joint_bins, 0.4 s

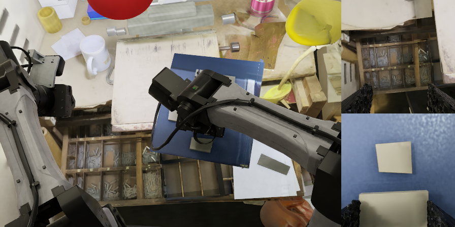R joints 54 100 87 -66 23 63, 264 22 148, 41 -10 -91, -20 -98 2, 60. L joints 34 73 79 -71 16 30, 258 351 232, 48 -1 -88, 0 -100 1, 50. Camera -111 24 816, 51 11 -86, 7 -99 -8

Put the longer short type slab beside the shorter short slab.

128 127 121 134 128 128 52 128 128 128 128 128 128 137
